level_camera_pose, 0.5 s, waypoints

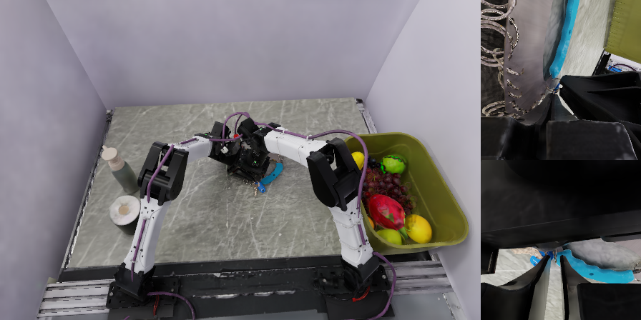R 50 845 505, -23 97 7, 38 2 93, 12. L 29 853 512, 86 49 -15, 48 -87 -13, 2. Camera 881, -1 82 57, 100 2 0
R512711376477597507538502593012 L507713378586549485548413487002

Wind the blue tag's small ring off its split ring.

R512711376477597507538502593000 L507713378586549485548413487000
